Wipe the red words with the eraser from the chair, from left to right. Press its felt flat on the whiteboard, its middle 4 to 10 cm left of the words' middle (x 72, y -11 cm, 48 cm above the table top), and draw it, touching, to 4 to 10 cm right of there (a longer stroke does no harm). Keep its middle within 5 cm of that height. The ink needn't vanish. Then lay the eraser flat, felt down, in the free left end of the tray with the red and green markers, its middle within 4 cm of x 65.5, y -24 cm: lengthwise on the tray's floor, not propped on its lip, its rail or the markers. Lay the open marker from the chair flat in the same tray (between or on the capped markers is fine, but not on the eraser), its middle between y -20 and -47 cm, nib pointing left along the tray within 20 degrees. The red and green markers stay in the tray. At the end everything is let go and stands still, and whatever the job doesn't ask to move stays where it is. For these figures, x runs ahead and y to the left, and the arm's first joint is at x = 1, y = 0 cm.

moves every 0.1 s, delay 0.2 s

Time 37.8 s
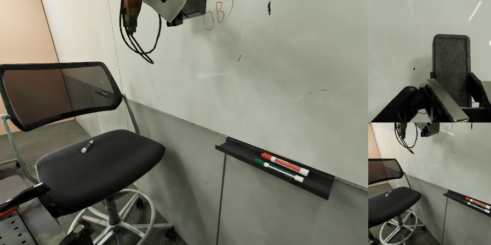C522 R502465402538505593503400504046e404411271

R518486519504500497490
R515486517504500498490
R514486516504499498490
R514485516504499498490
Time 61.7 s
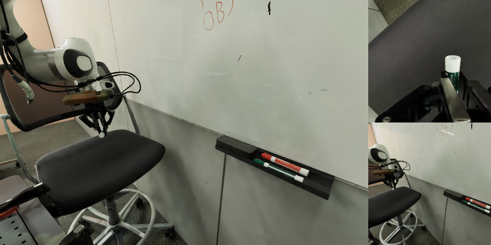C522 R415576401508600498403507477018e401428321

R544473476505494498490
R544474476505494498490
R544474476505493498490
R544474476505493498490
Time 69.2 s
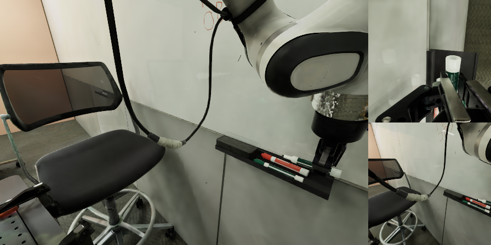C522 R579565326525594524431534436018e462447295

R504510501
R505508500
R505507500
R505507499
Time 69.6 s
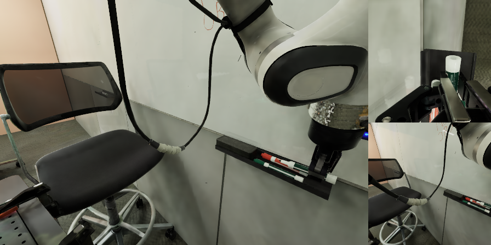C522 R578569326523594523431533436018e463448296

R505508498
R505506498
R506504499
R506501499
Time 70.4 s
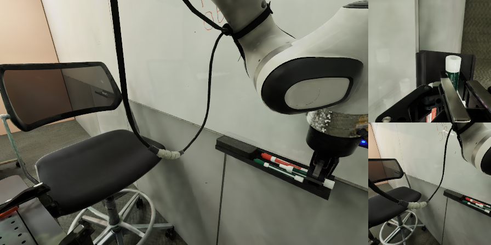C522 R578572326523594523431533436018e464450296

R503501499
hold
hold
hold
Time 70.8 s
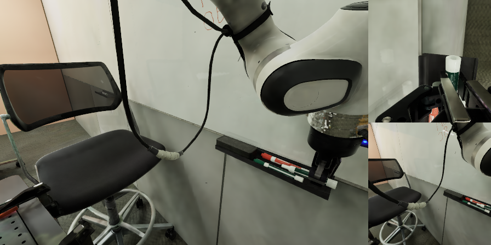C522 R579572326525594523431534436018e464450295

hold
hold
R497490498500500500514
R494480495500500501512
R490465491500500501512
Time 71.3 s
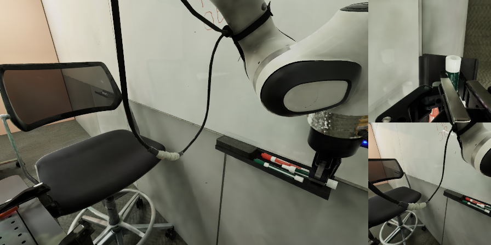C522 R579572326526594523431535436018e464450295

R484452487
R476440482
R467433479499499503500
R467449482499499504500
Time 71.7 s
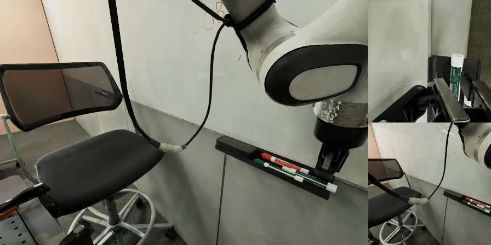C522 R581564325528593524432537437030e462447294

R468468486498499505500
R471487490498499505500
R476499491497499505500
R479503492497500504500
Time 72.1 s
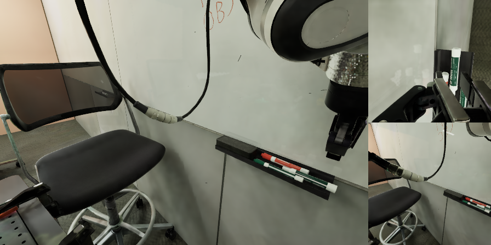C522 R579549322529592526432539438030e456438291

R482502493497499504500
R485498495498500503500
R490495497
R494494499
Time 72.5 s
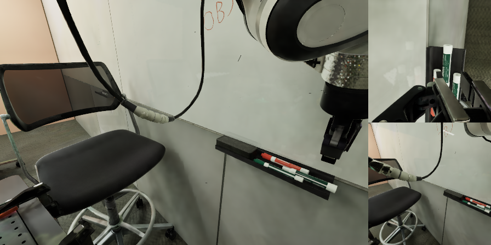C522 R575551321526593525432536436030e454436291

R497496500
hold
R501502500
R503503500
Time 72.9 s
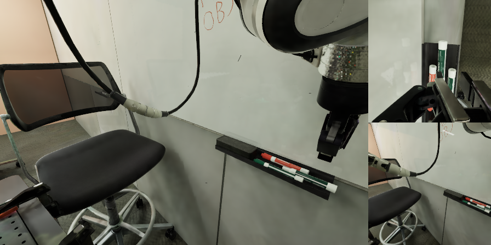C522 R572549320525594524431535436030e453434290

R503503500
R504502501
R504502501
R504502501
R504502501
R504502501
R504502501
R504501501
R504500501
R504500501
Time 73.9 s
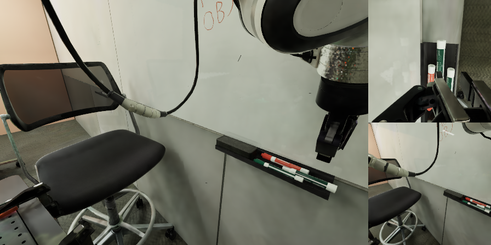C522 R572549320525594524431534436030e453434290

R503500500
hold
hold
hold
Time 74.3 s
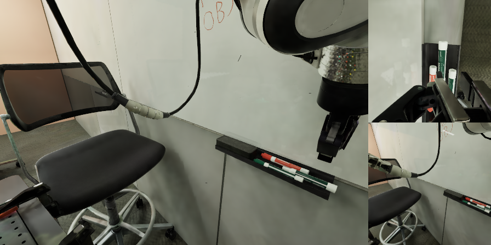C522 R573549320525594524431535436030e453435291

hold
hold
hold
hold
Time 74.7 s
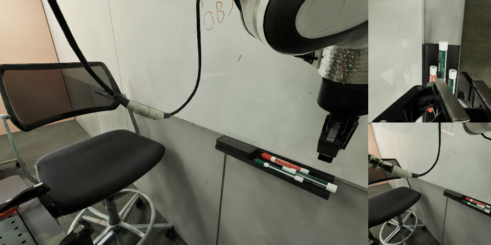C522 R573549320525594524431535436030e453435291

hold
hold
hold
hold
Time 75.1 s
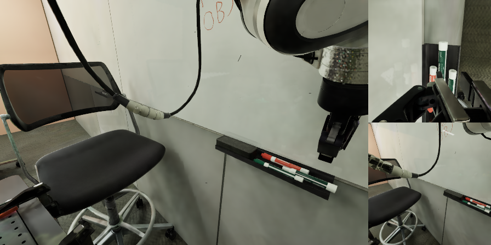C522 R573549320525594524431535436030e453435291

hold
hold
hold
hold
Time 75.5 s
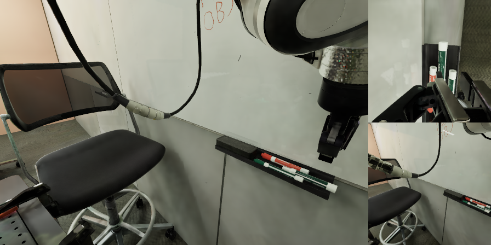C522 R573549320525594524431535436030e453435291

done
